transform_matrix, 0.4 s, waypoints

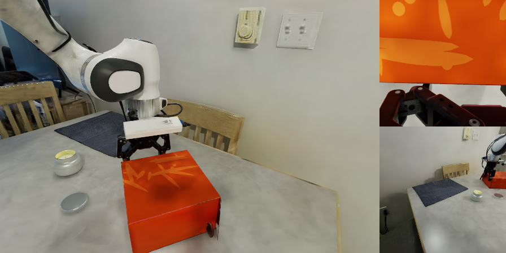R 648 -62 68, -2 2 -100, -84 54 3, 88. Camera 321 -436 416, 76 51 -41, 57 -82 3
matrix: -0.541 -0.840 -0.021 0.648 -0.841 0.541 0.020 -0.062 -0.005 0.029 -1.000 0.068; gripper: 0.088

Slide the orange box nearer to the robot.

matrix: -0.294 -0.956 -0.002 0.581 -0.956 0.294 0.001 -0.101 0.000 0.002 -1.000 0.075
